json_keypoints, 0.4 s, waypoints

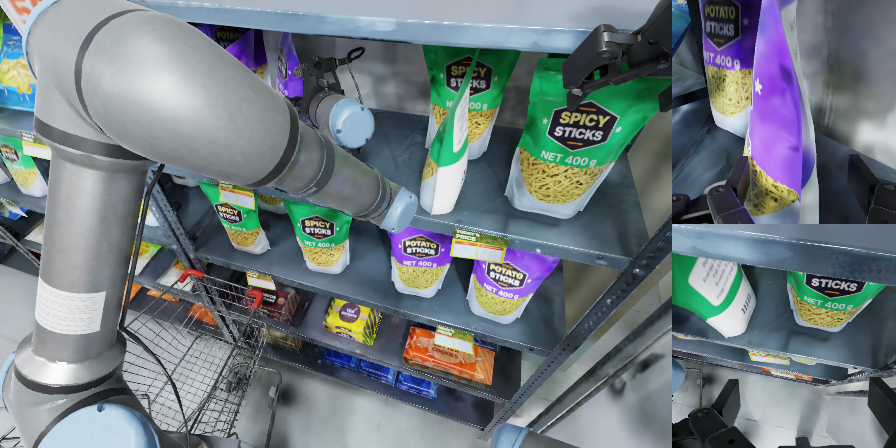R 371 -231 324, 48 0 -88, -1 -100 0, 88. L 757 222 116, 83 48 -29, 50 -87 0, 70. Camera -39 15 559, 66 13 -74, 12 -99 -6
{"right": {"points": [313.1, -230.2, 429.1, 371.4, -176.9, 324.0, 370.3, -284.5, 323.8]}, "left": {"points": [657.5, 164.2, 150.0, 779.5, 182.8, 115.4, 734.6, 260.7, 115.7]}}

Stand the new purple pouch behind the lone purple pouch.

{"left": {"points": [657.1, 161.1, 146.8, 778.3, 179.0, 109.4, 733.7, 257.0, 109.8]}}
